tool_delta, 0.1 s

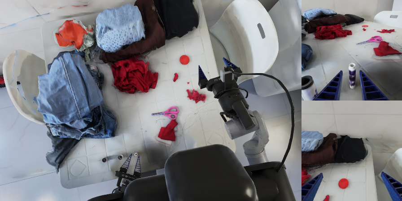R 243 996 300, -30 31 90, 95 1 31, 103. L -76 1206 -79, 27 7 96, 96 3 -27, 33. Camera 1248, 0 99 15, 100 0 0

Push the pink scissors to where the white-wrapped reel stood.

L524503503489489500501
